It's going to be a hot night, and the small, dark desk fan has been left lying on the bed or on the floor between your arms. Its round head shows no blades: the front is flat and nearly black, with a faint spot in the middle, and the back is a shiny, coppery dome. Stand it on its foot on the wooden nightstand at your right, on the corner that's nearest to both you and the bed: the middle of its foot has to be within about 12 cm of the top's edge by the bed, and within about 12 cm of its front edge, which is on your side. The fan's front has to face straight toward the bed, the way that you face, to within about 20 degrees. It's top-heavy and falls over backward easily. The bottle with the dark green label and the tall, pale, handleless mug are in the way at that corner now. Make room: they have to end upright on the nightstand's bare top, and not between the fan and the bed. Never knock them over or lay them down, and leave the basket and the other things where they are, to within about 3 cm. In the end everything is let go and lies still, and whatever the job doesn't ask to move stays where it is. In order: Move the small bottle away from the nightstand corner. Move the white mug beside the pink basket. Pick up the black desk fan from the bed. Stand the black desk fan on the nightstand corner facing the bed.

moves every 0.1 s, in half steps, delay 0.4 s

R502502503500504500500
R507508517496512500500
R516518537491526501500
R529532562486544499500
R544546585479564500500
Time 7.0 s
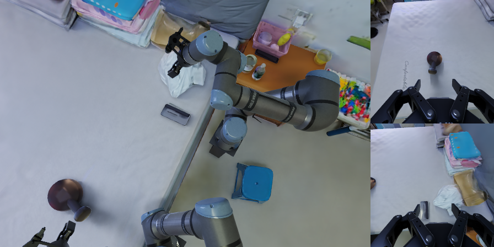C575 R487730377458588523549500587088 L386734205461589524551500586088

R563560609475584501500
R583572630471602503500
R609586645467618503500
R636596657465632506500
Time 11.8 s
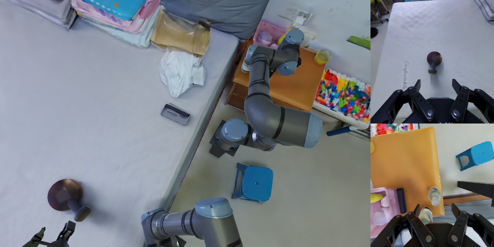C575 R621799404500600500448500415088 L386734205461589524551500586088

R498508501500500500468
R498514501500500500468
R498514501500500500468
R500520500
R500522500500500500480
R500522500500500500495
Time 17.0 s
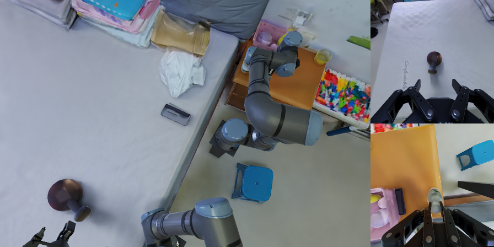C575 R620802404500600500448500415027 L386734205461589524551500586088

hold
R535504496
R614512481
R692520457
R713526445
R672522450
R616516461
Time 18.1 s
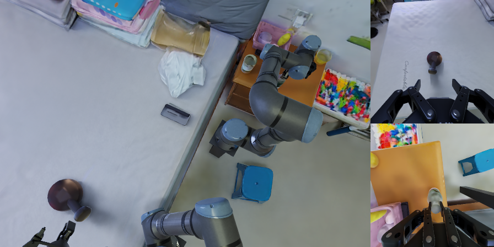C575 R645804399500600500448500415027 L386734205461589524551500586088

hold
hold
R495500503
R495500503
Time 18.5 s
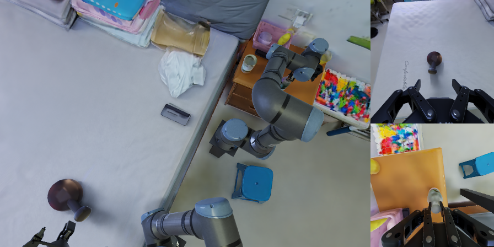C575 R650805397500600500448500415027 L386734205461589524551500586088

R494502501
R496504500
R497506499
R499508498
R501508497
R501508497
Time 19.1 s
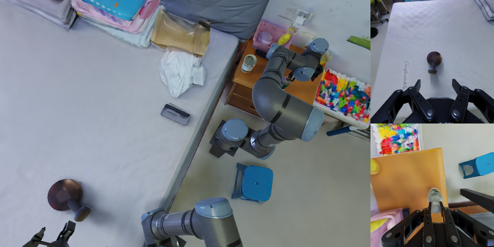C575 R649805397500600500448500415027 L386734205461589524551500586088

R501510497
R501510497
R501510497
R501510497
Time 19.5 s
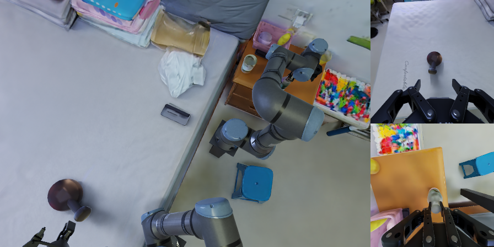C575 R649806397500600500448500415027 L386734205461589524551500586088

R501510497
R502510499
R502508499
R502506499
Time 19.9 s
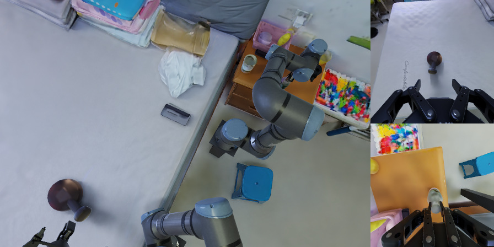C575 R649807397500600500448500415027 L386734205461589524551500586088

R501504497
hold
hold
hold
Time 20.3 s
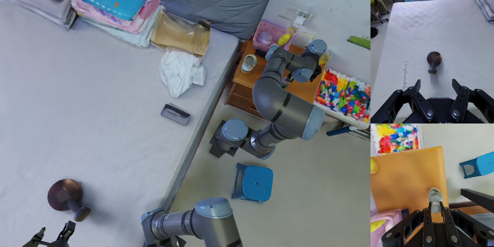C575 R649808398500600500448500415027 L386734205461589524551500586088

hold
R499500498500500500540
R500500500500500500540
R500500500500500500540
R500500500500500500540
R500498500500500500540
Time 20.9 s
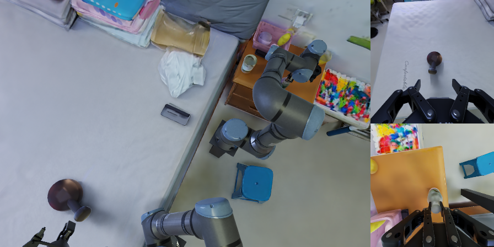C575 R649808397500600500448500415027 L386734205461589524551500586088

R500498500500500500540
R500458500500500500525
R500420500500500500521
R501420502500500500518
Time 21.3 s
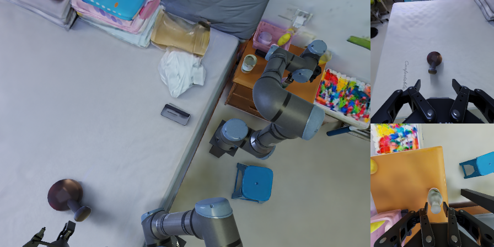C575 R649808397500600500448500415062 L386734205461589524551500586088

R501434502500500500507
R500458500
R500478500
R498488501
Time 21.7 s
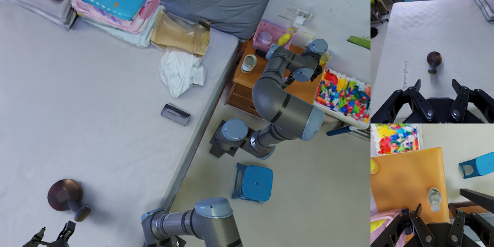C575 R649803397500600500448500415087 L386734205461589524551500586088

R500494500
R498496501
R501498502
hold
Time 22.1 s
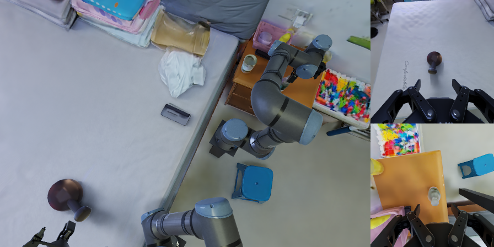C575 R649799397500600499448499415087 L386734205461589524551500586088

hold
hold
hold
hold
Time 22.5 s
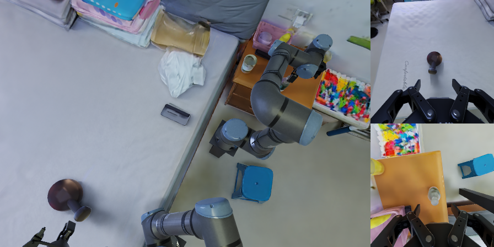C575 R649798397500600500448500415087 L386734205461589524551500586088

R489504513
R457512545
R410524588
R356536631
R305546658
R333540628
R309542625
R299542613
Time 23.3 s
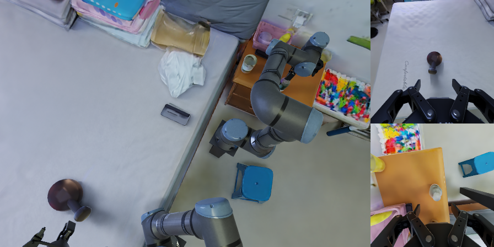C575 R643799404500600500448500415087 L386734205461589524551500586088

R297542600
R326536579
R375526551
R424516528
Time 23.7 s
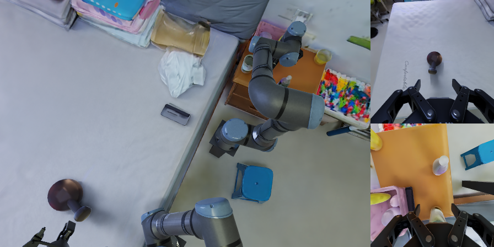C575 R621804421500600500448500415087 L386734205461589524551500586088

R459510512
R480506505
R491504501
R496502500
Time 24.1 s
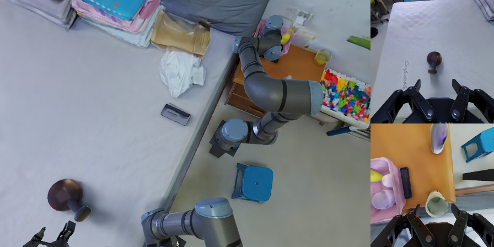C575 R602808430500600500448500415087 L386734205461589524551500586088

hold
hold
hold
hold
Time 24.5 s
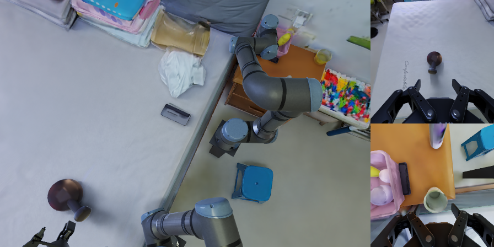C575 R599809431500600500448500415087 L386734205461589524551500586088

R502508499
R502516499
R502522499
R500526500
R500520500
R500520500
R500520500
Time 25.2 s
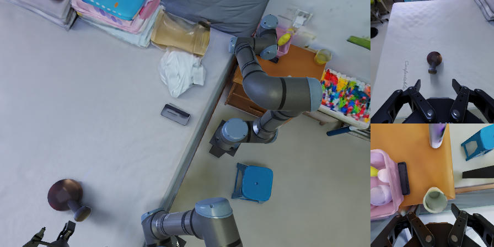C575 R599810431500600499448500415087 L386734205461589524551500586088

R500518500
R500518500
R498518501
R498518501
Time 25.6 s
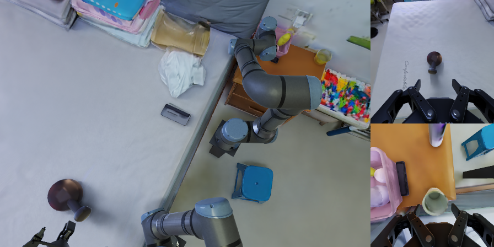C575 R599813431500600499448500415087 L386734205461589524551500586088

R498516501
R499514503
R501512502
R501512502
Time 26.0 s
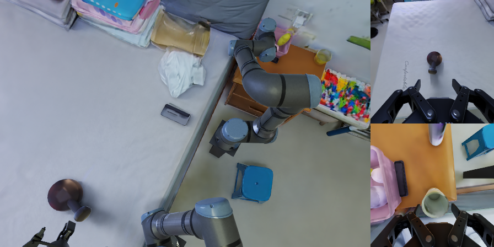C575 R599815431500600499448500415087 L386734205461589524551500586088

R500510500
R500510500
R500508500
R500508500
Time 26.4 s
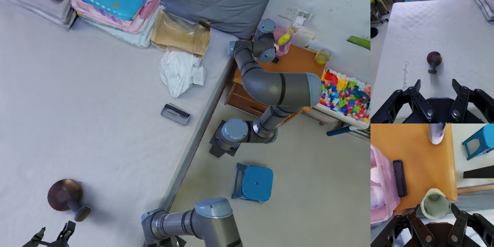C575 R599817431500600499448500415087 L386734205461589524551500586088

R501506502
R499506503
R499508503
R498508501
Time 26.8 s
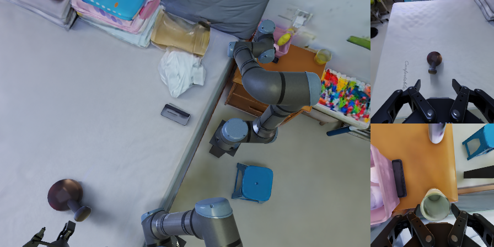C575 R599818431500600499448500415087 L386734205461589524551500586088

R498508501
R500508500
R500508500
R501506502
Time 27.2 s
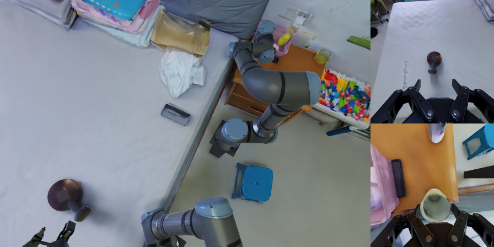C575 R599819431500600499448500415087 L386734205461589524551500586088

R501504502
hold
hold
hold
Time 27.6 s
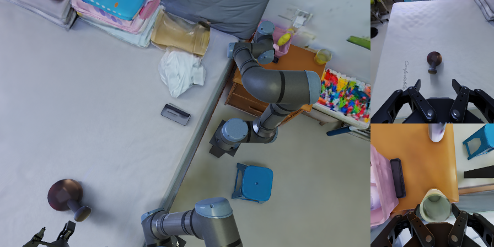C575 R599820431500600499448500415087 L386734205461589524551500586088

hold
R500500500502500499460
R500500500502500499460
R500500500502500499460
hold
R500498500500500500460
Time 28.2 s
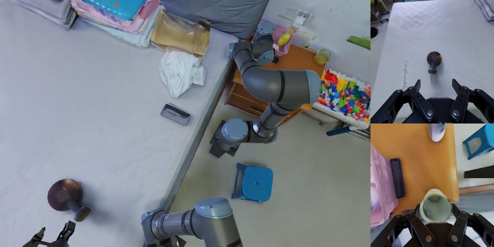C575 R599820431500600500448500415087 L386734205461589524551500586088

R500498500500500500460
R500498500500500500460
hold
R500474500
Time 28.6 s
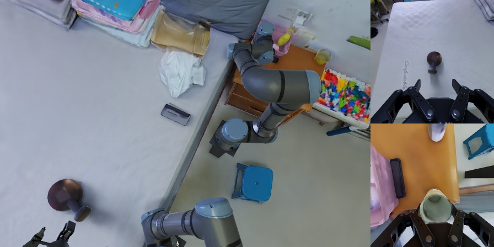C575 R599820431501600500448500415079 L386734205461589524551500586088

R500452500
R498452501
R499462503
R498478501
R501488502
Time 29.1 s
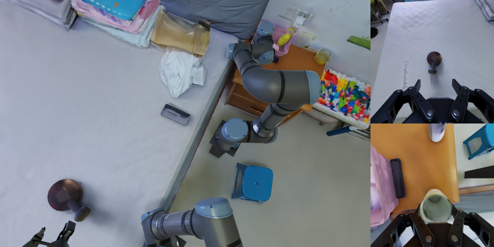C575 R599819431501600500448500415079 L386734205461589524551500586088

R501494502
hold
hold
hold
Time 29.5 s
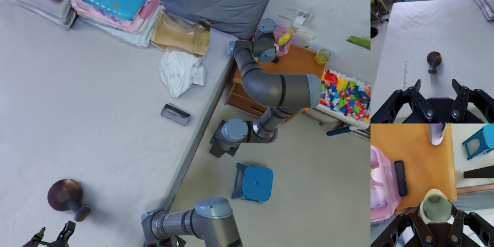C575 R599814431501600500448500415079 L386734205461589524551500586088

hold
hold
R524502502
R591504510
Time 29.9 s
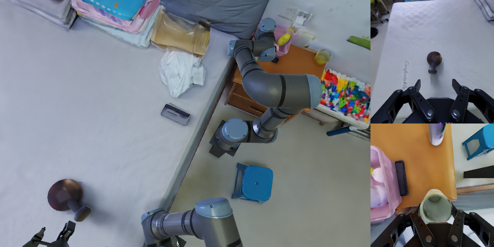C575 R599814431501600500448500415079 L386734205461589524551500586088

R686506511
R782512498
R749512491
R789518466
R713516466
R727520446
R691518444
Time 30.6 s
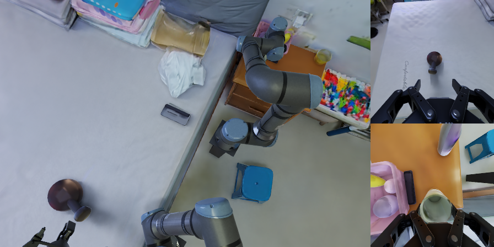C575 R622814433501600500448501415079 L386734205461589524551500586088

R643516453
R594512467
R551508480
R525506491
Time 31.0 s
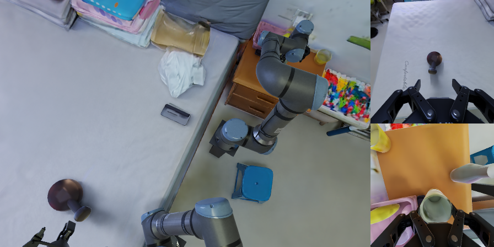C575 R650816428501600500448501415079 L386734205461589524551500586088

R509504495
R503504498
hold
hold
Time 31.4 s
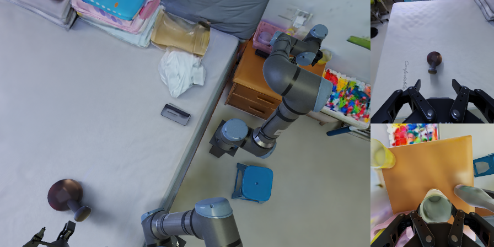C575 R661817424501600500448501415079 L386734205461589524551500586088

hold
hold
R498502501
R498504501
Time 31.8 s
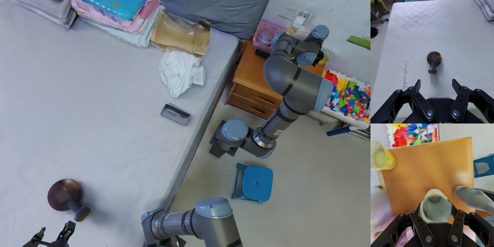C575 R662817424501600500448500415079 L386734205461589524551500586088

R498506501
R498508501
R500508500
R500508500
R500508500
R500508500
R500508500
R500508500
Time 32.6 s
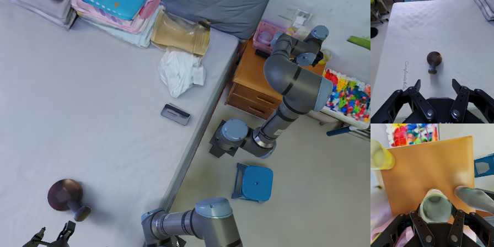C575 R661818424501600500448500415079 L386734205461589524551500586088

R500508500
R500508500
R499508498
R499506498
